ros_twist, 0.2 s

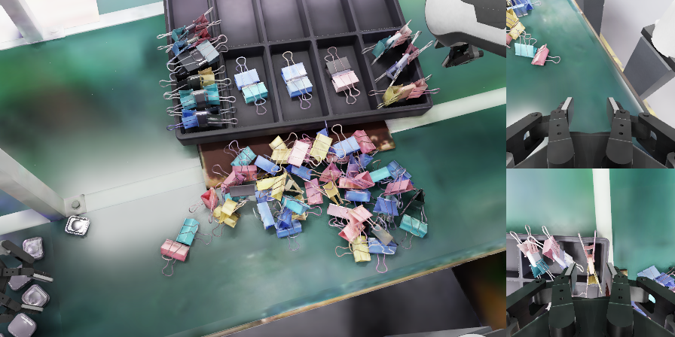R 567 -411 224, 5 -7 -100, -100 6 -5, 36. L 342 419 153, -29 -56 -77, -90 42 3, 40. Camera 158 89 936, 36 -10 -93, -27 -96 0

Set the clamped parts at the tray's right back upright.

finished: true
